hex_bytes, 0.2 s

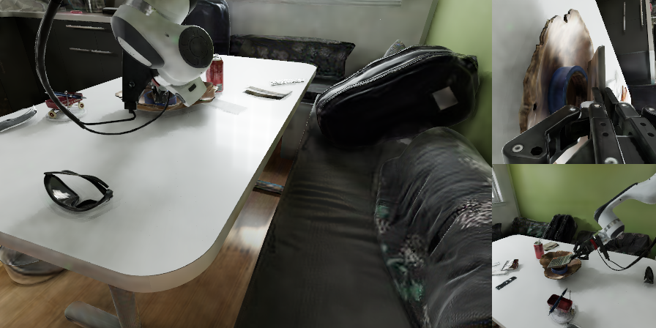R -249 220 801, -49 40 78, 1 -89 46, 8. Camera 322, 2 51 86, 100 -4 0

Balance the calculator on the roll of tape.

7FC8057FB80B800805FFB
